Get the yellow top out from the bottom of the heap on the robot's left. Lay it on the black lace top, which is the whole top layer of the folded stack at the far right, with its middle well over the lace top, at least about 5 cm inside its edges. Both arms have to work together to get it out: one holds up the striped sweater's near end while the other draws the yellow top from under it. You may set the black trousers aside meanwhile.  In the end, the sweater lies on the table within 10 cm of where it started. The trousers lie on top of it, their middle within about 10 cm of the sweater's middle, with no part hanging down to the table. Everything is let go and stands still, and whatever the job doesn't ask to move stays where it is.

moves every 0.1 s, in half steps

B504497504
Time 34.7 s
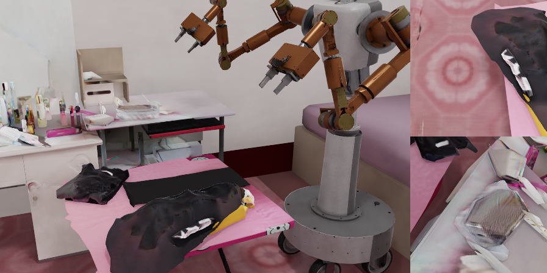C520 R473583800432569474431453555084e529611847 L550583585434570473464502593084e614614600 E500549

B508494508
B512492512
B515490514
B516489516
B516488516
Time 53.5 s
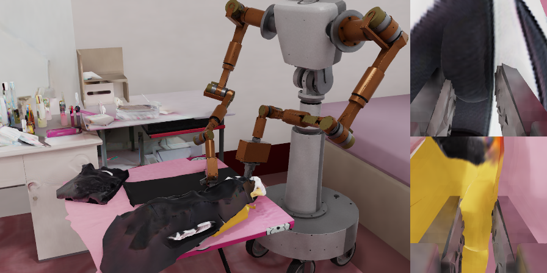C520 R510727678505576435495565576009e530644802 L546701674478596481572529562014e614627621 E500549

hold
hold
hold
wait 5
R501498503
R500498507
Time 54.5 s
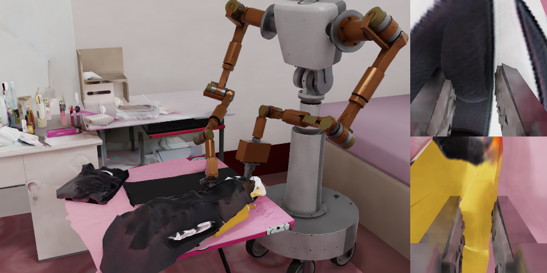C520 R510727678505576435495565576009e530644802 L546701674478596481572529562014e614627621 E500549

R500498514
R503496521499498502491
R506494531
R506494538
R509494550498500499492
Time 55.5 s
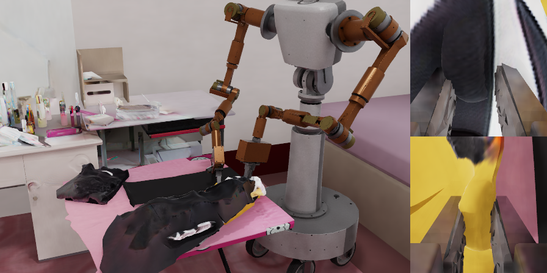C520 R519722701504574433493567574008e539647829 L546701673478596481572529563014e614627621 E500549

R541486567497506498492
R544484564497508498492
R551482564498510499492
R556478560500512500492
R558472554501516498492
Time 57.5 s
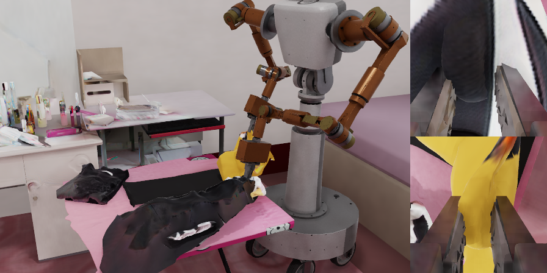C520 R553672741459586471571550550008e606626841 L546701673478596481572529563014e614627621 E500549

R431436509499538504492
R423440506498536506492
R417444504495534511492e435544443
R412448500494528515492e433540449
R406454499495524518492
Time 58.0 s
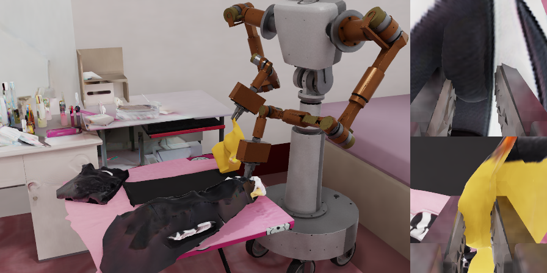C520 R532658743444581484577558527008e590637828 L546701673478596481572529563014e614627621 E500549

R406458499492522519492
R403462496493518517492e406538464
R401466495494514515492e381544465
R390466490494510515492
R392470491495506511492
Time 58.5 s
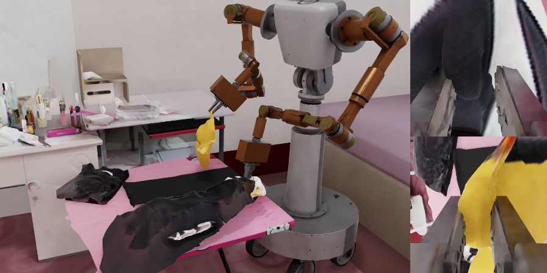C520 R505649742431572489571569514008e569644818 L546701673478596481572529563014e614627621 E500549

R391474489497504508492e379520471
R390476487498502506492e363518474
R394478488497500505492
R399482489498498503492
R413484489e418498492
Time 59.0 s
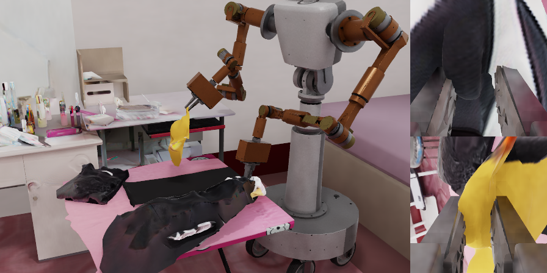C520 R478644739429569488568572514008e544647812 L546701673478596481572529563014e614627621 E500549

R425486490498498503492e423496496
R440488493
R453492497
R469494496
R481496496
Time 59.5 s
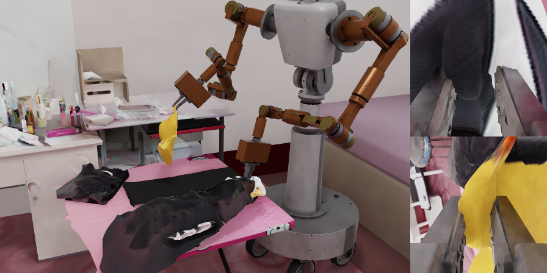C520 R466642737428568487567573514008e532646811 L546701673478596481572529563014e614627621 E500549

R491498499
Re491500506
Re491500506
hold
hold
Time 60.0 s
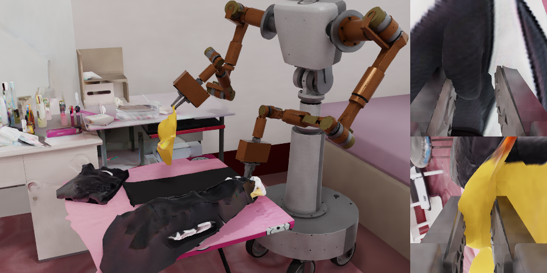C520 R465642738428568487567573514008e530645811 L546701673478596481572529563014e614627621 E500549

hold
hold
hold
hold
hold
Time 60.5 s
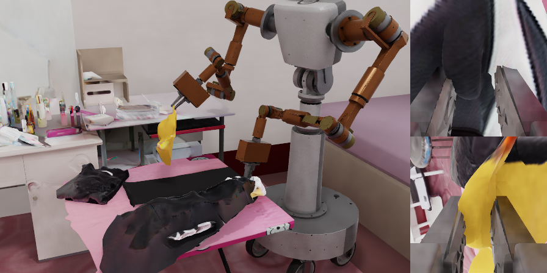C520 R465642738428568487567573514008e530645811 L546701673478596481572529563014e614627621 E500549

hold
hold
hold
hold
hold
hold
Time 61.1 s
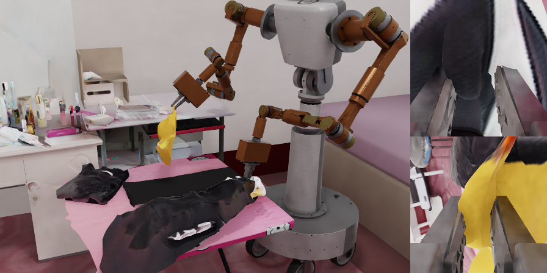C520 R465642738428568487567573514008e530645811 L546701673478596481572529563014e614627621 E500549

hold
hold
hold
hold
hold
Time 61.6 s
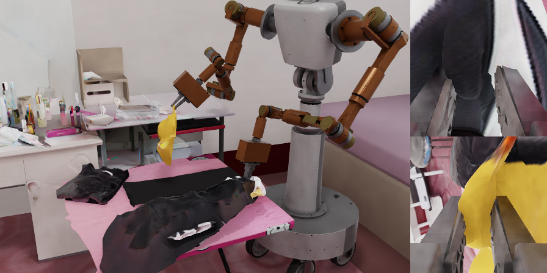C520 R465642738428568487567573514008e530645811 L546701673478596481572529563014e614627621 E500549

hold
hold
hold
hold
hold
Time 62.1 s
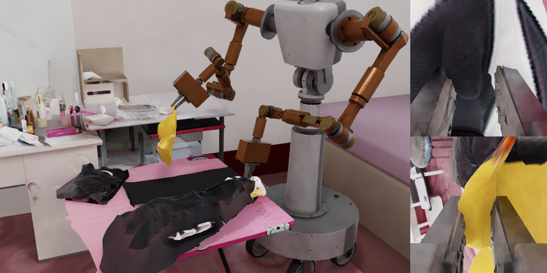C520 R465642738428568487567573514008e530645811 L546701673478596481572529563014e614627621 E500549

hold
hold
hold
hold
hold
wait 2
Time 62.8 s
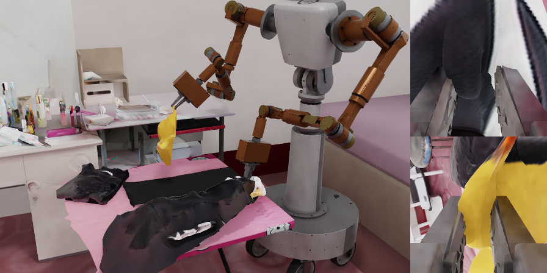C520 R465642738428568487567573514008e530645811 L546701673478596481572529563014e614627621 E500549

hold
hold
hold
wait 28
R493498500 L499502502
R486498500 L498504503
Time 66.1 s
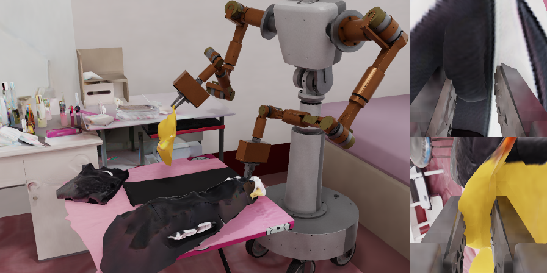C520 R464642737428568487567573514008e529645811 L546702674478596481572529563014e614627622 E500549

R468496497499498502492 L494510508496498502490
R452494496 L493514514495496504490
R431492494499500504492 L490520522497496505490
R418490492 L486524524495496507490
R400490490499498504492 L485530529493494507490
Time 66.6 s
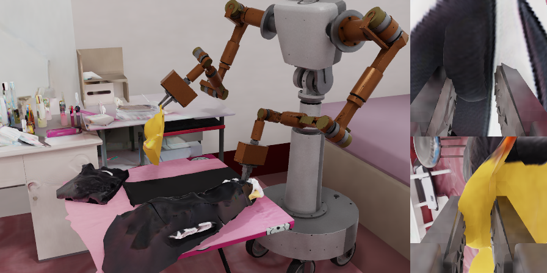C520 R448640735427566485565575513008e520643810 L543707678475594476568535564014e612629629 E500549

R389488489498498506492 L485534533492494509490
R381486489 L485536533492494509490
R381488489499498504492 L486536531492496509490
R380488488498498506492e447476488 L487536530492496509490
R381490489498498506492e450474485 L488536528492496509490
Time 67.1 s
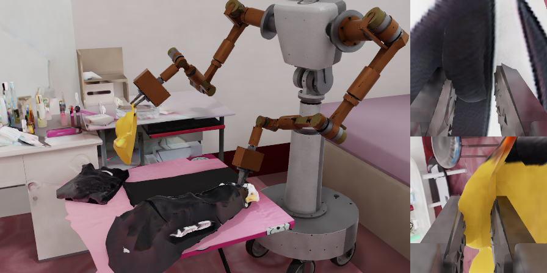C520 R417638732424563483561578514008e504637809 L539716686469589467561545566014e611631643 E500549

R383492487 L492536526492498509490
R380492488497498505492 L494536523491500506490
R379494489498498506492 L496530517492500504490e490496539
R383500490499498504492 L497526512495500504490e490494529
R384498488498498506492 L497520508496502502514
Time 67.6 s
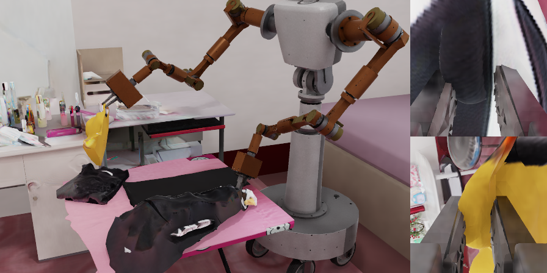C520 R385638729422559480557581514008e489628805 L538724690465585461558552563017e610631654 E500549

R381498489498498506492 L500514507
R384498488499498504492e453454470 L503502509
R389496489499498504492e456452465 L507492507502494504500
R406498489498498503492 L514478505501496503504
R421500492498498503492 L518468505502500501500e492496473
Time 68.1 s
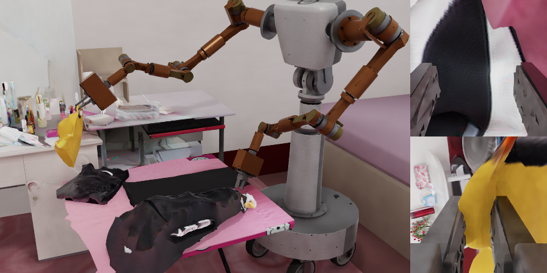C520 R357638726420556478554583514008e477616799 L540722694463585462560553560031e610631653 E500549

R440498493 L523456494502504501500e495494448
R455498496 L527446482501508503500
R473498496499498502492 L537440467502514501500
R487496498 L540434455502518501500
R496500499 L543432437501522503500
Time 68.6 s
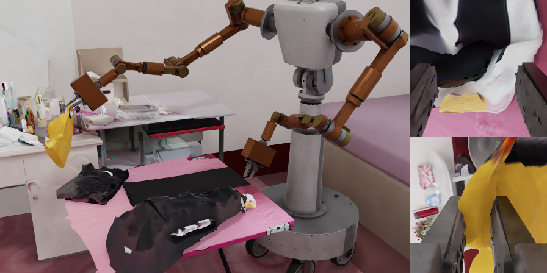C520 R349638726420555477553584514008e472611796 L549706687458585469569552550031e612630633 E500549

L544432428502526501500
Re507504490 L541440426502524501500
Re510504490 L535446434502520501500
L529458450502514501500
L524466458502512501500
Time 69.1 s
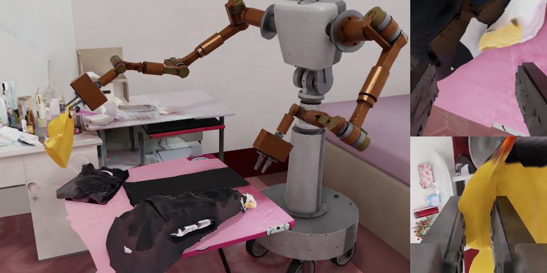C520 R349638725420555477553584514008e473611795 L558691672451585480578553533031e618623607 E500549

L515478471502506501500
L508488481502500501500e524498480
L504494491e519506494
L502500497
hold
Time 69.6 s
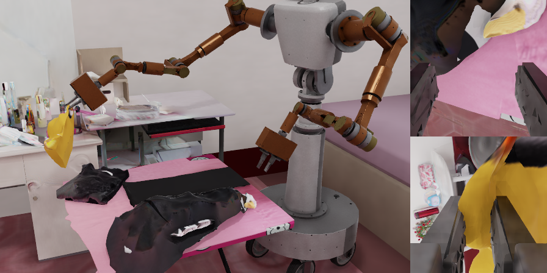C520 R349638726419555477553584514008e473611795 L560689669450585481580553529031e621621602 E500549

hold
hold
R502508501
R504518501
R514538500
R522554500503500499492
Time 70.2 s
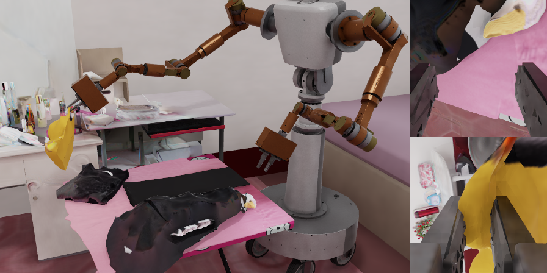C520 R350643726419554477552584514008e475613796 L560689669450585481579553531031e621621602 E500549

R542560502
R558556503502502497492
R574554505502500494492
R584552504503500492492
R587560504503500492492e564550510
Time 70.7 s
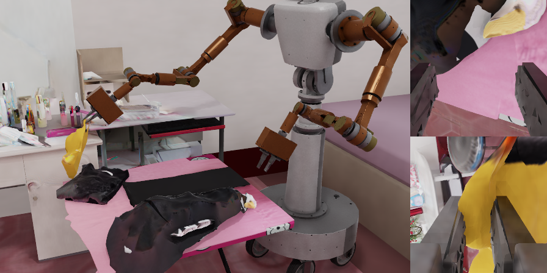C520 R368657726421558479556581516008e486624800 L560689669450585481579553531031e621621602 E500549

R587568504504500491492e565546508
R586578505503500488492
R583584506502500489492
R578590507502500489492
R574594505502500489492
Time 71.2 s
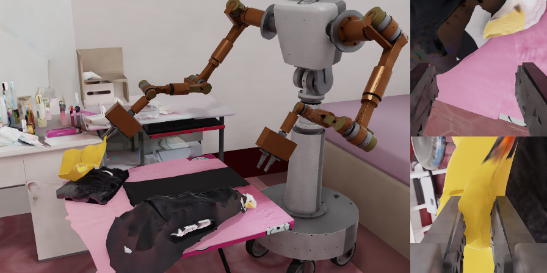C520 R389678728427566480563575518008e501634802 L560689669450585481579553531031e621621602 E500549

R568594503502500489492
R565594503504500491492
R557590505503500492492
R551588503503500492492
R539582503503500492492
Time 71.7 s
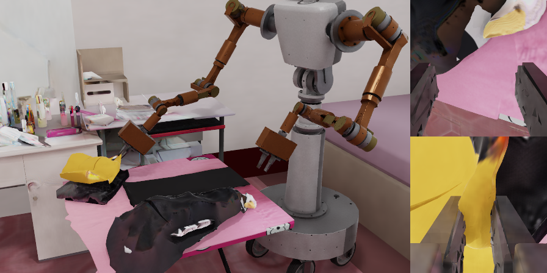C520 R403701729432571482569570519008e510638803 L560689669450585481579553531031e621621602 E500549

R530574501502498494492
R521558502501500496492
R513546502501500496492e508498484
R507528500e506498487
R504516498
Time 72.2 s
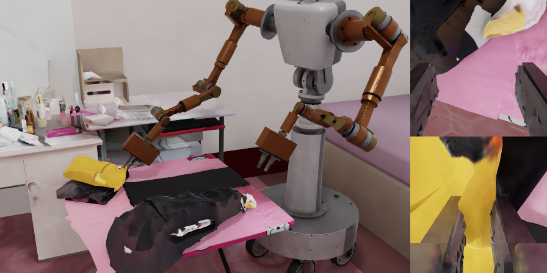C520 R408714729435574482571567520009e512638802 L560689669450585481579553531031e621621602 E500549

R502508501
hold
hold
hold
R500502500501500498508
hold
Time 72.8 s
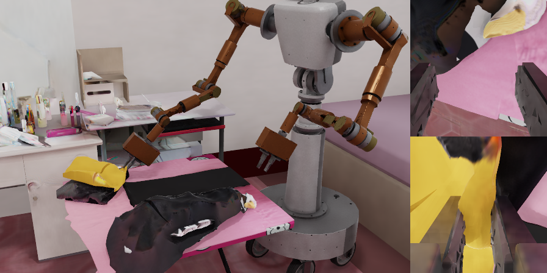C520 R408714729435574482571567520009e512638801 L560689669450585481579553531031e621621602 E500549

hold
hold
hold
R500500500500500500514
R500500500500500500513
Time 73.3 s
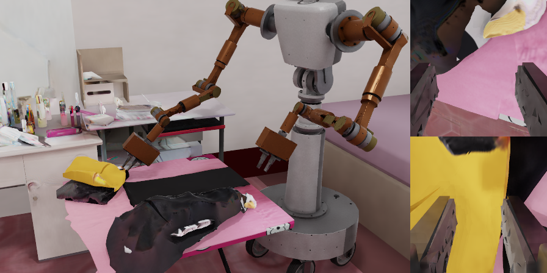C520 R408714729435574482571567520020e512638801 L560689669450585481579553531031e621621602 E500549

hold
hold
hold
hold
R508494503500500500509
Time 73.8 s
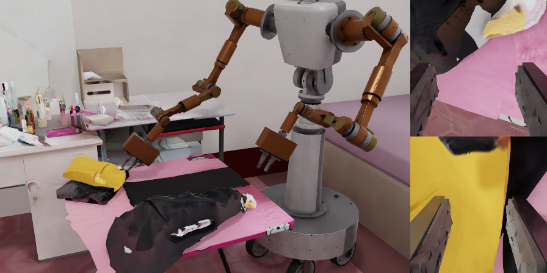C520 R408714729435574482571567520026e512639802 L560689669450585481579553531031e621621602 E500549

R515488503500500500509
R532478507
R547470513
R557458512
R561450510
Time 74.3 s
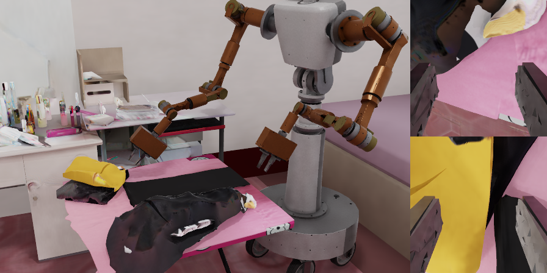C520 R418705731435574482571567519031e522642806 L560689669450585481579553531031e621621602 E500549

R567438505
R568430503
R568426500
R568426503
R549448502
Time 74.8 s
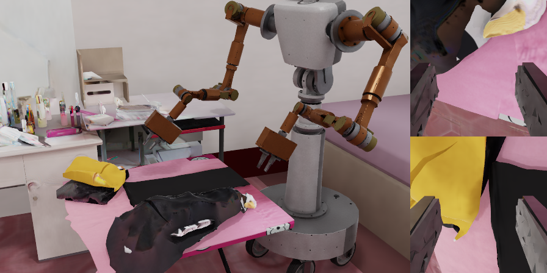C520 R435686731435574482571567519031e535645810 L560689669450585481579553531031e621621602 E500549

R530470501
R514488500
R503496499e493500507
Re490500508
hold
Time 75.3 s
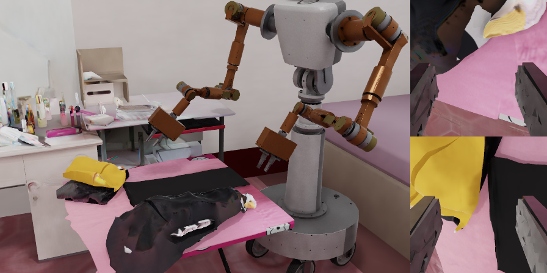C520 R438684731435574482571567520031e536645810 L560689669450585481579553531031e621621602 E500549

hold
hold
hold
hold
hold
